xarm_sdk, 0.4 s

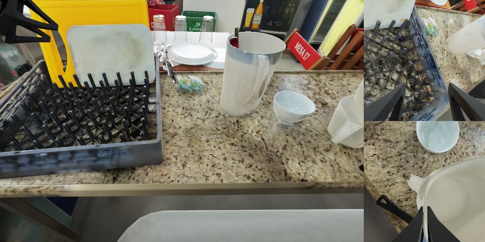R 381 -431 239, 34 23 -91, 85 -49 20, 4. L 486 351 304, 46 -65 -61, -30 -76 58, 50. Base. Camera 63 60 447, 71 -1 -71, -1 -100 1
right.set_servo_cartesian([381.3, -431.3, 239.5, 167.7, -21.3, 64.8])
right.set_gripper_position(34)
left.set_servo_cartesian([485.8, 350.9, 304.1, 136.3, -32.9, 6.1])
left.set_gripper_position(476)
base.move(0.0, 0.0, 0.0)

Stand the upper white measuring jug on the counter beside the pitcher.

right.set_servo_cartesian([347.7, -396.4, 244.7, 167.4, -21.8, 72.5])
right.set_gripper_position(0)
left.set_servo_cartesian([485.5, 351.1, 304.2, 136.3, -32.9, 6.1])
left.set_gripper_position(488)
